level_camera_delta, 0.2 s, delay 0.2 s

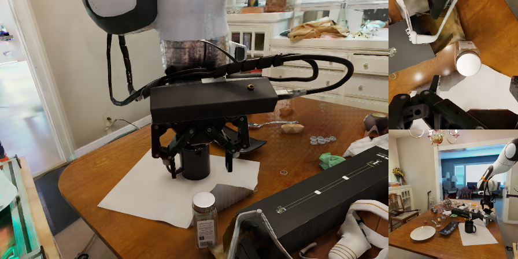R -3 254 334, 0 100 0, -99 0 -10, 87. Camera 420, -3 46 89, 100 6 0

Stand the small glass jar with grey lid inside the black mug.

R501537503500501500500
